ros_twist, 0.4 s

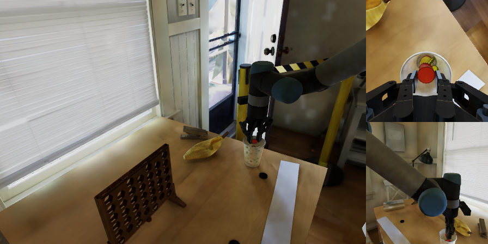R 536 -323 124, 0 0 -100, -75 -66 0, 28. Camera 402 486 633, 43 -77 -47, -88 -46 -6

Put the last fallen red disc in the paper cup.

twist: {linear: {x: 0.000, y: 0.000, z: -0.012}, angular: {x: 0.00, y: 0.00, z: 0.00}}
gripper: {position: 0.043}
